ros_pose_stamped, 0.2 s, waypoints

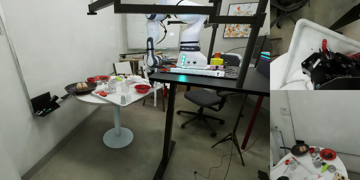R 340 -193 25, -18 -4 -98, -20 98 0, 16. Camera -173 1008 473, 49 -80 -35, -86 -52 -1
pose: {position: {x: 0.3404, y: -0.1930, z: 0.0250}, orientation: {x: 0.102, y: -0.990, z: 0.009, w: 0.092}}
gripper: {position: 0.0156}

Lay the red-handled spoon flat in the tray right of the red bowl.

pose: {position: {x: 0.3396, y: -0.1927, z: 0.0284}, orientation: {x: 0.103, y: -0.990, z: 0.009, w: 0.092}}
gripper: {position: 0.0000}
